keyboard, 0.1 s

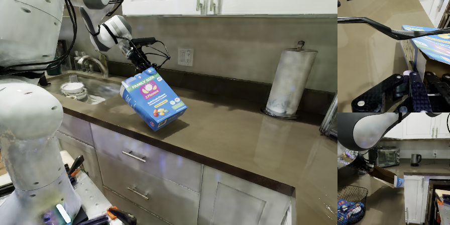R -61 255 854, 61 58 -54, -66 0 -75, 3. Camera 427, 0 45 90, 100 -1 0

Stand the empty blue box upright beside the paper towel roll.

> d2 r1 s2 x3
